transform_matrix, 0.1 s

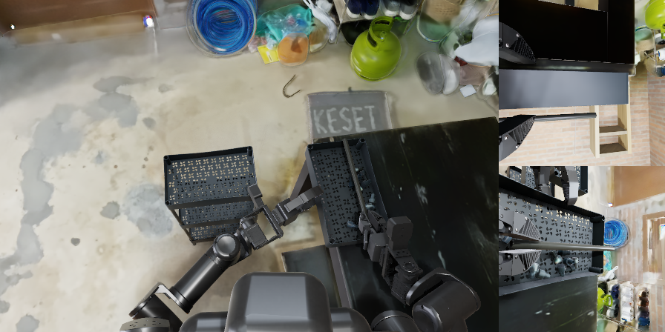R 339 -288 843, 81 11 -58, 11 -99 -4, 13. L 436 -177 772, 47 -88 -4, 1 -4 100, 70. Camera 51 35 1885, 40 0 -92, -3 -100 -1
right matrix: 0.577 0.110 0.809 0.339 0.029 -0.993 0.114 -0.288 0.816 -0.043 -0.576 0.843; gripper: 0.013
left matrix: 0.880 0.005 0.475 0.436 0.474 -0.041 -0.879 -0.177 0.015 0.999 -0.039 0.772; gripper: 0.070

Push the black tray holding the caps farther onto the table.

right matrix: 0.578 0.110 0.808 0.338 0.030 -0.993 0.114 -0.288 0.815 -0.041 -0.578 0.843; gripper: 0.000
left matrix: 0.879 0.007 0.477 0.428 0.476 -0.040 -0.878 -0.149 0.013 0.999 -0.038 0.772; gripper: 0.066
